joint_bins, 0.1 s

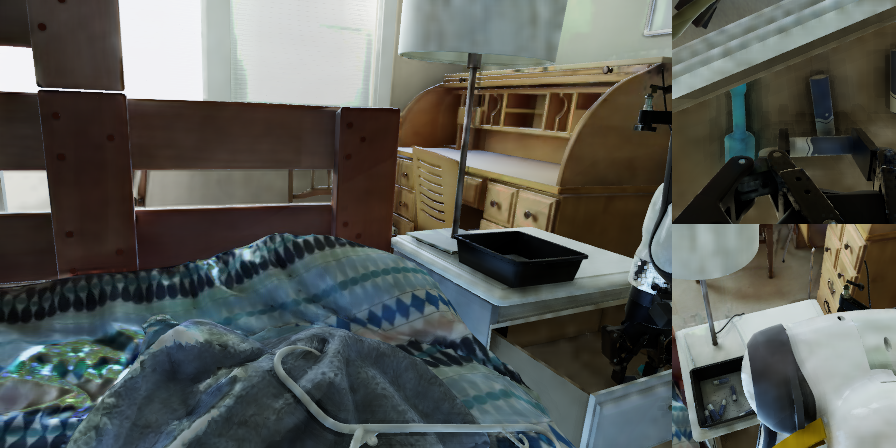R joints -32 56 0 -137 0 196 16, 344 -200 -74, 4 -1 -100, 73 68 2, 50. Camera 280 671 359, 63 -73 -25, -75 -66 4

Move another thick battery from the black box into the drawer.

128 128 128 128 128 128 128 25
